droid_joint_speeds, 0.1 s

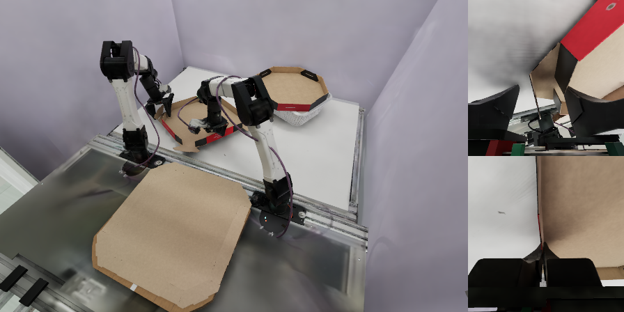R joints 58 124 101 -70 -5 -91, 230 31 43, -10 1 -99, 51 86 -5, 1. L joints 25 107 69 -57 16 10, 260 381 21, 3 -30 -95, 27 -92 30, 84. Camera -439 -318 735, 61 26 -74, 40 -92 0

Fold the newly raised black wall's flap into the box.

[0.08, 0.03, -0.12, 0.16, 0.17, 0.08, 1.00, -0.13, -0.11, -0.03, -0.01, -0.03, -0.19, 0.02]
